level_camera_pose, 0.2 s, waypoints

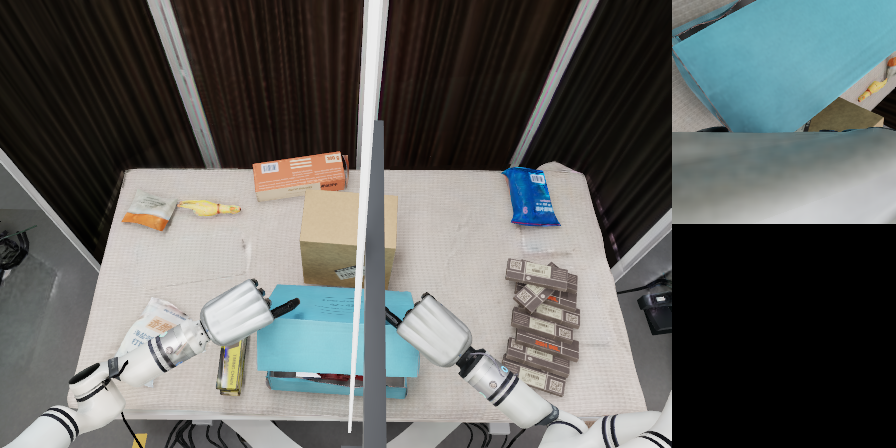R 110 958 345, -45 83 34, -75 -56 36, 91, tips -23 70 139, -33 146 144, -31 76 88, -43 78 70, -59 76 60. L -118 956 361, 50 82 27, 79 -56 25, 85, tips 2 73 138, 15 143 150, 19 75 87, 34 77 76, 49 78 63. Camera 1200, -1 87 49, 100 1 0
R527739336455583534425444536091t500500500i500500500m500500500r500500500l500500500 L471739340550582527579444525085t500500500i500500500m500500500r500500500l500500500

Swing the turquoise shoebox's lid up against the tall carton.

R527732343454583531425445537090 L472733346551583524579444525090t500501500
